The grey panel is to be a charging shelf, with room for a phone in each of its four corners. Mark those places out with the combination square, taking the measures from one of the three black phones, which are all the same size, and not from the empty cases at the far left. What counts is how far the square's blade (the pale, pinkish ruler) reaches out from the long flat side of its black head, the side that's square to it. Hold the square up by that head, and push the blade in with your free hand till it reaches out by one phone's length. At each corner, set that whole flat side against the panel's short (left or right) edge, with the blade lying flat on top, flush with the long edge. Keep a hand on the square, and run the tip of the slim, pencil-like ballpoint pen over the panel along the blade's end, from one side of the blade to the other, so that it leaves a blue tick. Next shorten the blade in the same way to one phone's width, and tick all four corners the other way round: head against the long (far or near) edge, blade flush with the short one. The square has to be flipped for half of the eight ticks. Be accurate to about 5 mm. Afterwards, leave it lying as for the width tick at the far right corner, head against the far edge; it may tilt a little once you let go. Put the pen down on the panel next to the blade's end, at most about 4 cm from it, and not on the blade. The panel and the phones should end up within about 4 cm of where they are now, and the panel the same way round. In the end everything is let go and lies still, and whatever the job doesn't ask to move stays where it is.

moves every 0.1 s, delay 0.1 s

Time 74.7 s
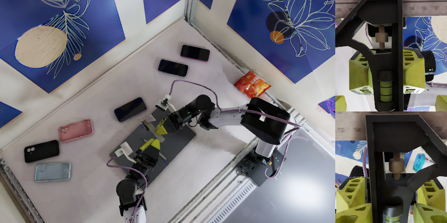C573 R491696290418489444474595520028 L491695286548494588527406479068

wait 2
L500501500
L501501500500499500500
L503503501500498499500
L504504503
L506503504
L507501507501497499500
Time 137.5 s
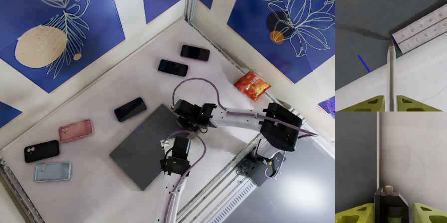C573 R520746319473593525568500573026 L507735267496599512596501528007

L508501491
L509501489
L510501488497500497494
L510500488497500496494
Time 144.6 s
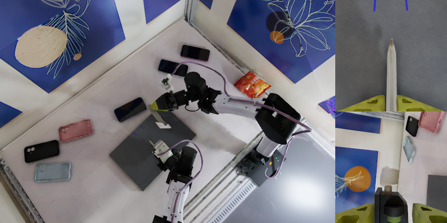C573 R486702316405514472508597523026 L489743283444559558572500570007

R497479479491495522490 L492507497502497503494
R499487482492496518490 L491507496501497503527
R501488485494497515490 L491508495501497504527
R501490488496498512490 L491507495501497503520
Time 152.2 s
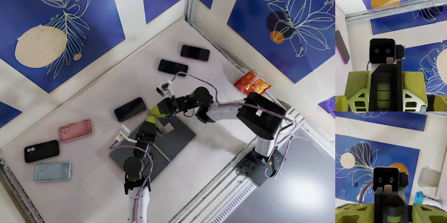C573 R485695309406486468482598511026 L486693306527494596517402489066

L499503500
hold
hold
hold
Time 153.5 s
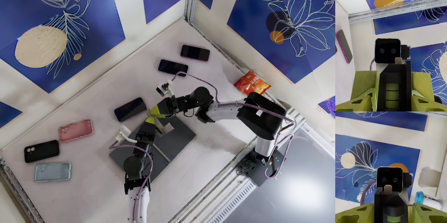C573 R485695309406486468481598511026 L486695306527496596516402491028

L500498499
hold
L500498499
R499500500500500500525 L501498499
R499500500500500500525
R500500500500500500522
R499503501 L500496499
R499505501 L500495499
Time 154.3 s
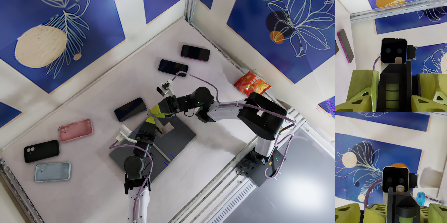C573 R485694309407485468480597512050 L486696306527496596516402492028

R499505500 L500495499
R499505501 L501495499
R499505501 L500495499
R499505501 L500495499
R502505503 L496495496
R505506506 L494495494
R509507507501500497500 L490495489501500502490
R512508509502501496500 L485492486500500503490
R512511506506502493500 L480494481496500507490
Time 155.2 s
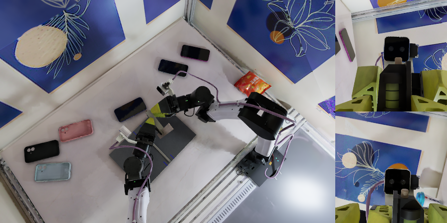C573 R485694310406485468481597512050 L486697305528497596516402493028

R511513500510503490500 L478495478493500511490
R508516491515503487500 L481498474489502515490
R506522489517504484500 L484503471486504518490
R505531489518506480500 L485513468482504520490
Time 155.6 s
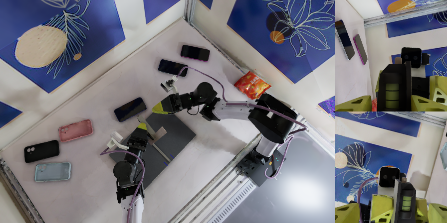C573 R488692311404492472485596524050 L478696299525506597525403500028

R503538488518507477500 L485522467479504521490
R504542487519508476500 L486528465478503522490
R505542489520509476500 L486529464477503522490
R505539490521509477500 L486527464478502522490
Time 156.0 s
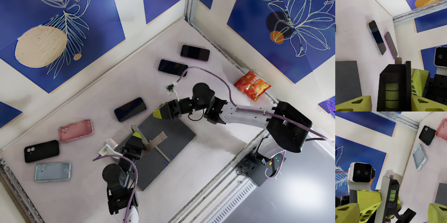C573 R488697308403511479501591542050 L472701291522528594542411516028

R506536490522509478500 L484524464479501522490
R506533491523509479500 L483522464480499523490
R506529491523509480500 L482520463481498523490
R506527492524510481483 L482519463481497523490
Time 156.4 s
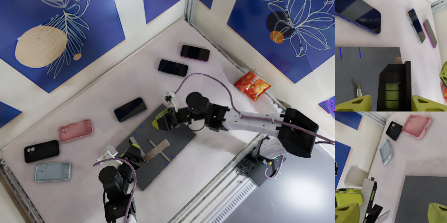C573 R488705303406532491521578558050 L468711281514550586558426534028

R505524493524510482483 L481521461481496523490
R505523493525511482491 L482526459480495523490
R505523494525511483500 L484530456478495522490
R505524493525512484500 L487534455477494521490
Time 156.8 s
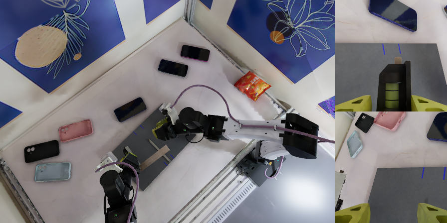C573 R488713297412548506537559571034 L462716272497563577570446547028

R505526494525512484500 L488533456477493521490
R504532493525513483500 L491532457478493520490
R504539493525514482500 L490531458479492520490
R505544491524515482500 L490528461481492518490
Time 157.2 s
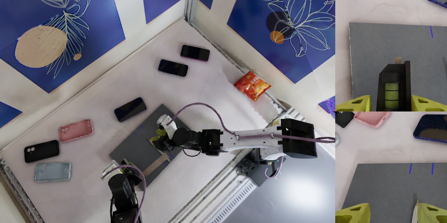C573 R488717291419553525549537579034 L459726262479575563574470560028

R506543491523515483500 L490525463482492516490
R505538492521515486500 L491521468485493514490
R505533495518514489500 L492518473487494511490
R506524500513512492500 L493514478489495508490
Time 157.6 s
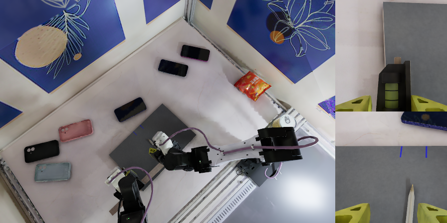C573 R487728284429556543559514579034 L458733254465578552573488567028

R507522503510511493500 L494515483491496506490
R507521503508510494500 L496517486492497505490
R507524500507508494500 L498521486492498504490
R509522500505506493500 L498516488493498503490
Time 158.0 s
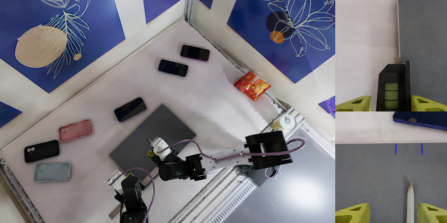C573 R486732282434553553565506575034 L456736251460579548572494570028

R509521501504504494500 L498511491495498503490
R507519503503504495500 L497508493496498503490
R507521502503503495500 L498510493496499502490
R506523501502503495500 L498512492495499502490
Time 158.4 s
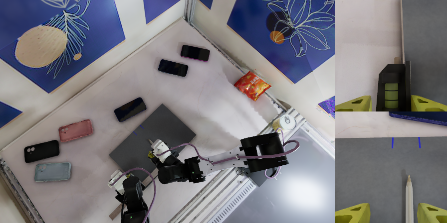C573 R487735282436553556567503574034 L456738251459578547571495570028

R505519500502502496500 L499511491495499501490
R505517500502502497500 L499509492495499501490
R504516501502502497500 L499507492495499502490
R505515501502502497500 L499507491495499502490
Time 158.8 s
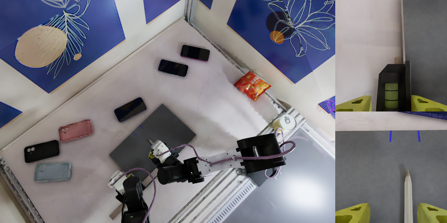C573 R487737282437554556568502574034 L456740251459578547571495570028

R505515501502502497500 L499508491495499501490
R505513501502502497500 L499508491495499501490
R505513501502502497500 L499507492495499501490
R506514501502502497500 L499505493496499501490
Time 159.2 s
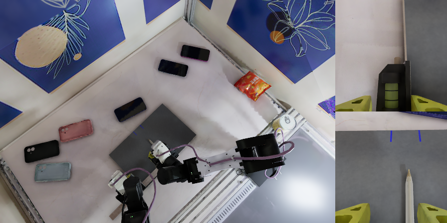C573 R487738282437554556568502574034 L456740250459579546571496570028

R506514501502502497500 L500504494496499501490
R505512501501502497500 L500503494497500500490
R504507501 L501503495
R503503502 L500503496
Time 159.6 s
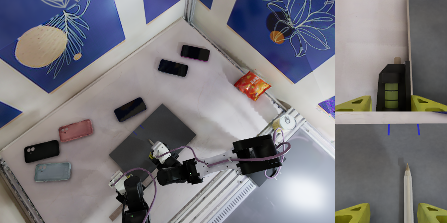C573 R487741282439554558569500573034 L456741249457579544571499571028

R503502501 L500502497
R503502501
R503502500
R503502500
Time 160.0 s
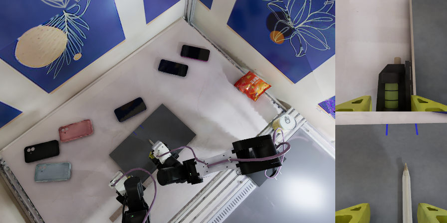C573 R487741282439554558569501572034 L456742248458580543571499571028

R502502500
R502502500
R502502500
hold
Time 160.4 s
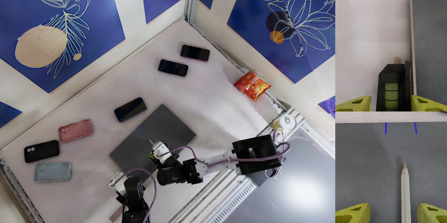C573 R488741282440554558569500572034 L456742248458580543571500571028

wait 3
R502501501 L501500501
R504502501500501500500 L500501501
R507504502 L500504501501500499490
R510506503500503500500 L500506501
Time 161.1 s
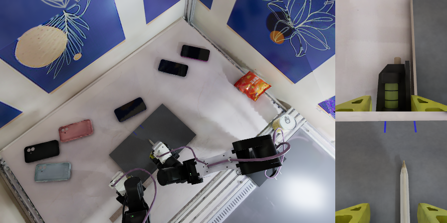C573 R488741282440555558569499572034 L456742248458580543571500571028

R509506503 L501506503
R505504503 L501505506502499499490
R503505502 L502502510503499499490
R502506502 L503500512504499499490
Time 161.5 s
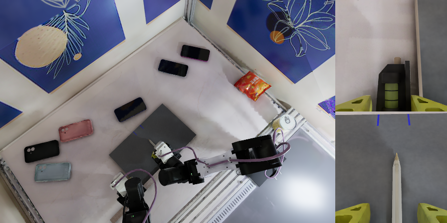C573 R490743283441555559571499571034 L457744247459581541571501570028

R501506501 L503498513504499500490
R501507501 L504497514505499500490
R500505501 L503497514505499500490
R499504501 L500497512504499501490
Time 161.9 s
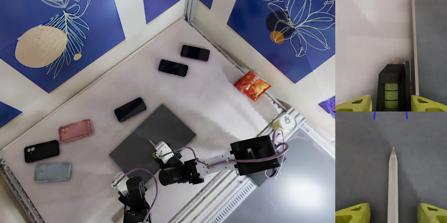C573 R491745283443556560571497571034 L458746247459582541571500570028

R498502501500501503500 L499498511504498501490
R498502501 L499498510504498501490
R498502500 L499498510504498501490
R499502500 L499498510504498500490
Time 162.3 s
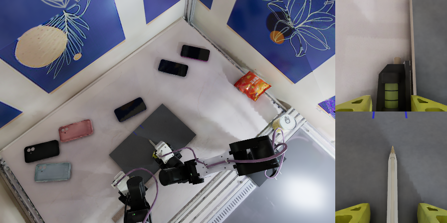C573 R491745283443555560571497570034 L458745248459581541571500570028

R498502500 L499498510503499500490
R499502500 L499498509503499500490
R500502500 L499498509503499500490
R500502500 L500498508
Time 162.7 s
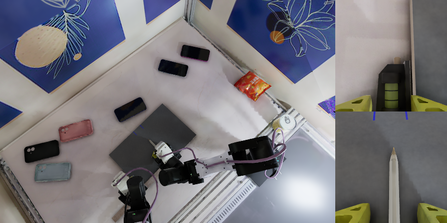C573 R491745283442554561572499570034 L458745248459581542570500571028

R501502500 L500499507
R501502500 L500499507
R501502500 L500499507
R501502500 L501499507
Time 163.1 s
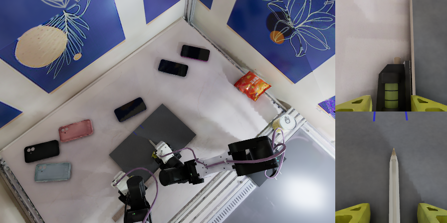C573 R491745283442554561572499570034 L457745248458581542570499571028

R501502500 L501499507
R501502500 L501499507
R501502500 L501499507
R501502500 L501499507
L501499507
R501502500 L501499507
R501502500499499499466 L500498506
R501502500499499499466 L499498505
R500502498499499499487 L497496503
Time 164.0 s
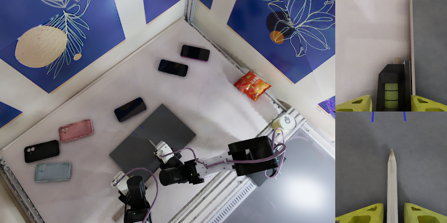C573 R491745283442553561572499569010 L457745248458581542570499571028

R500502497499499499494 L495495501503500500490
R500501498499499499494 L495494501
R500501499499499499494 L495494500
R500497499 L496494499
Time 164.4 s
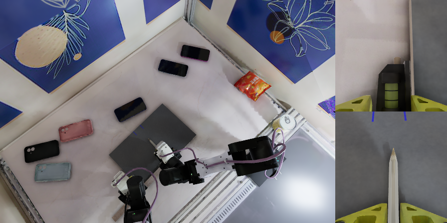C573 R491745283442553561572499569007 L457745249458580542570499571028

R500492499 L496495499
R501485498 L497495499
R501477497499499498494 L497495499
R505471493497498495494 L497495499
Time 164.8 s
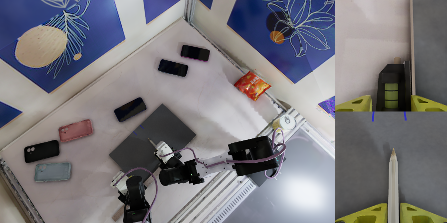C573 R491745283442554561572499570007 L457745249458580542570498572028

R508466490495498492494 L498494500
R513462485491498489494 L499495501
R515458480489498487494 L501496502
R517457477486498486494 L502499502
